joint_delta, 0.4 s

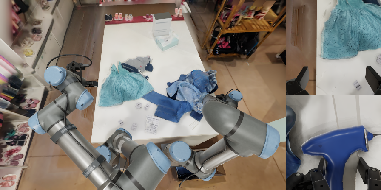R joints -128 -104 -123 -43 91 -25, 285 -626 19, 0 1 -100, -23 -97 -1, 53. L joints -46 -55 -111 -85 70 41, 375 293 400, 45 -3 -89, -2 -100 2, 87. Camera -100 -7 1069, 50 -3 -86, -7 -100 0

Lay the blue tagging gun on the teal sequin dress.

R506622554328497493461
